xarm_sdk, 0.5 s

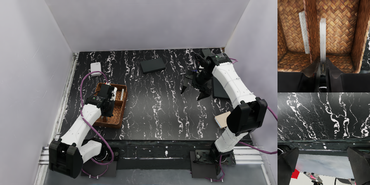R 280 -171 195, 5 24 -97, -25 -94 -24, 90. L 198 275 101, 38 5 -93, -13 -99 -10, 8. Camera -176 64 966, 51 4 -86, 4 -100 -3
right.set_servo_cartesian([279.7, -170.7, 195.3, -165.9, 0.6, -15.0])
right.set_gripper_position(843)
left.set_servo_cartesian([198.3, 275.0, 101.1, -173.8, -21.4, -9.7])
left.set_gripper_position(74)

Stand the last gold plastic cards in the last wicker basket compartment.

right.set_gripper_position(846)
left.set_servo_cartesian([208.1, 273.4, 74.9, -174.7, -23.6, -9.9])
left.set_gripper_position(0)
